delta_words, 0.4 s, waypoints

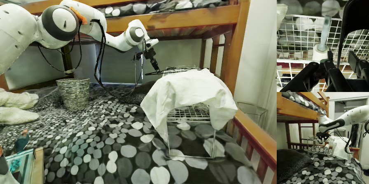R 131 144 897, 45 89 0, 9 -5 99, 30. Camera 514, -1 29 96, 100 4 0

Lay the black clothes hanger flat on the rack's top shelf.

R left 40 up 70 near 18 tipaway 0 open 45
